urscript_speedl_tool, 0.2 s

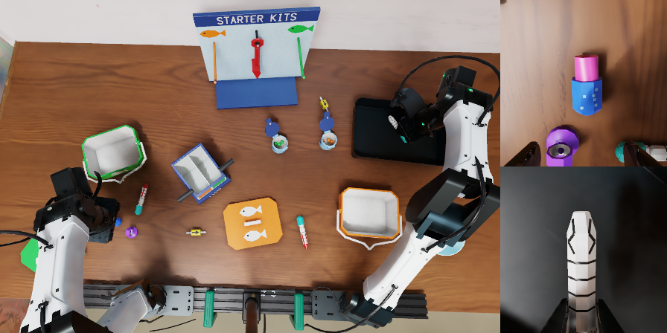R 426 812 312, -8 99 15, 88 0 48, 12. L -368 792 57, -17 98 2, 13 1 99, 45. Camera 874, 0 97 25, 100 0 0

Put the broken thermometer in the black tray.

speedl(in_tool([-0.004, 0.003, 0.050, -0.01, 0.01, 0.00]), a=5) # right
rq_move(255) # right
speedl(in_tool([0.000, 0.000, 0.000, 0.00, 0.00, 0.00]), a=5) # left
rq_move(134) # left
